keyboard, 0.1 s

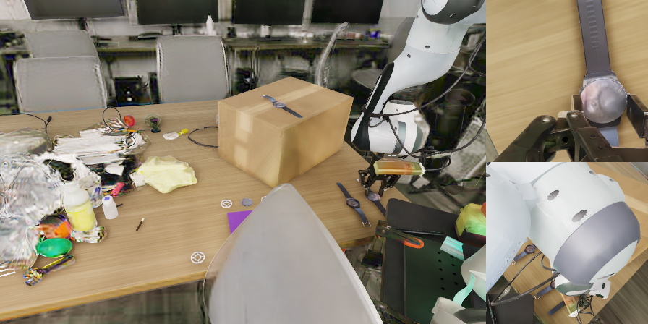R 485 680 841, 0 100 -1, -100 0 2, 41. Camera 700, 2 55 83, 100 -3 0

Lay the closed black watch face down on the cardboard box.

> r4 z19
